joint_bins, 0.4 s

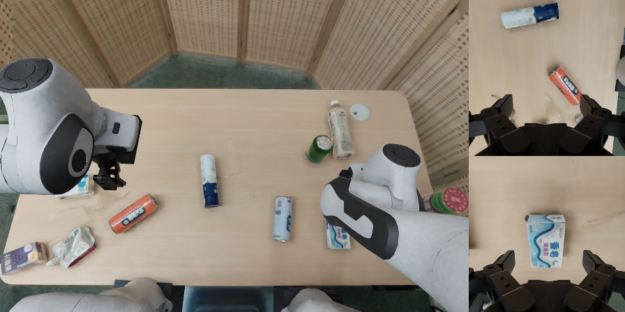R joints -16 -15 0 -168 -7 139 -57, 257 -334 91, -26 -1 -97, 4 -100 0, 85. L joints 0 -41 1 -155 0 113 46, 325 254 293, -1 -2 -100, -100 -1 1, 85. Camera 122 -17 905, 37 2 -93, 6 -100 0

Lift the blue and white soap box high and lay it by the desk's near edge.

128 128 127 128 128 128 128 255 128 128 128 128 128 128 128 255
